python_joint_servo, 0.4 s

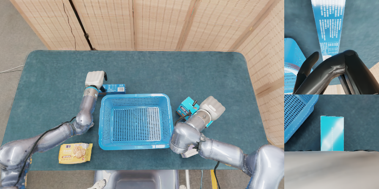R joints 59 -90 53 -96 23 111 -66, 442 -289 163, 26 25 -93, 70 -72 0, 82, tips -24 80 131, -33 147 136, -34 78 85, -46 79 69, -62 78 62. L joints -63 -96 -31 -59 6 41 60, 589 177 89, 11 -49 -86, 99 6 9, 52, tips 22 91 120, 39 134 134, 37 79 83, 48 81 66, 63 82 57. Camera 230 -16 856, 38 -1 -93, 3 -100 2
right.servo_j([1.031, -1.577, 0.919, -1.683, 0.395, 1.941, -1.159])
right.gripper.move(0.082)
right.move_thumb(-0.024, 0.080, 0.131)
right.move_index(-0.033, 0.147, 0.136)
right.move_middle(-0.034, 0.078, 0.085)
right.move_ring(-0.046, 0.079, 0.069)
right.move_little(-0.062, 0.078, 0.062)
left.servo_j([-1.106, -1.679, -0.546, -1.026, 0.097, 0.723, 1.050])
left.gripper.move(0.052)
left.move_thumb(0.022, 0.091, 0.120)
left.move_index(0.039, 0.134, 0.134)
left.move_middle(0.037, 0.079, 0.083)
left.move_ring(0.048, 0.081, 0.066)
left.move_little(0.063, 0.082, 0.057)

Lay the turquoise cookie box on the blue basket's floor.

right.servo_j([1.044, -1.586, 0.918, -1.659, 0.399, 1.945, -1.159])
right.gripper.move(0.089)
left.servo_j([-1.107, -1.661, -0.547, -1.047, 0.083, 0.730, 1.058])
left.gripper.move(0.058)
left.move_index(0.039, 0.133, 0.134)
